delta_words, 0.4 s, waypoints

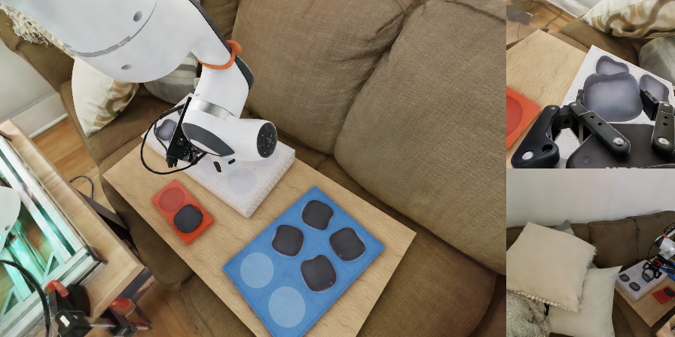R -264 574 454, -73 51 46, 35 -30 89, 75. Camera 880, -9 86 50, 99 11 0

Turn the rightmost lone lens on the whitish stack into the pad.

R left 16 up 32 near 25 tipaway 16 ccw 10 tipright 11 close 40
